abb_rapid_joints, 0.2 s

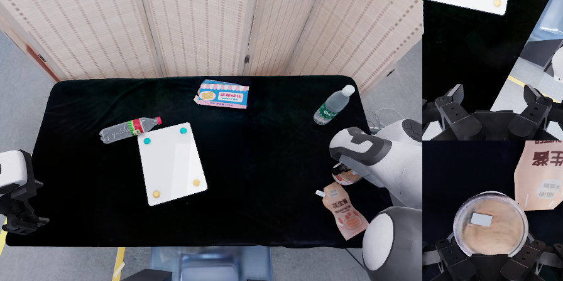R joints -4 30 -18 -123 18 150 72, 521 -475 35, 0 0 -100, -47 88 0, 81. L joints 18 -41 10 -153 7 111 37, 284 409 308, -3 -2 -100, -86 -51 3, 85. Camera 245 -6 859, 39 4 -92, 8 -100 -1
T_ROB_R: MoveAbsJ [-4.5,29.7,-17.8,-122.7,17.5,150.1,71.7], vmax, fine, tool0;
T_ROB_R: g_MoveTo 81.3;
T_ROB_L: MoveAbsJ [17.9,-40.6,10.3,-152.9,6.9,110.9,37.4], vmax, fine, tool0;
T_ROB_L: g_MoveTo 84.9;

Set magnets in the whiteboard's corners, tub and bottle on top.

T_ROB_R: MoveAbsJ [-4.4,29.5,-17.9,-122.6,17.4,149.8,71.8], vmax, fine, tool0;
T_ROB_R: g_MoveTo 41.3;
